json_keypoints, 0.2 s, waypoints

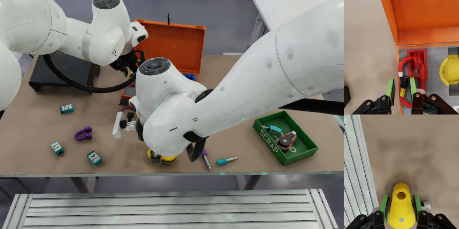R 308 33 27, 0 0 -100, 100 -7 0, 42. L 626 139 81, 31 -5 -95, -16 -99 0, 25. Camera -135 12 713, 66 -3 -75, -2 -100 2
{"right": {"points": [308.0, 33.4, 147.0, 277.3, 35.6, 27.0, 338.7, 31.1, 27.0]}, "left": {"points": [589.6, 145.9, 194.9, 622.8, 117.3, 81.0, 630.1, 161.5, 80.8]}}

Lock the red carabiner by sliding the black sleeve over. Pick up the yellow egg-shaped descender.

{"right": {"points": [308.1, 33.3, 146.7, 297.6, 34.1, 26.7, 318.6, 32.5, 26.7]}, "left": {"points": [590.4, 146.5, 191.9, 624.8, 130.0, 77.7, 628.0, 149.8, 77.6]}}
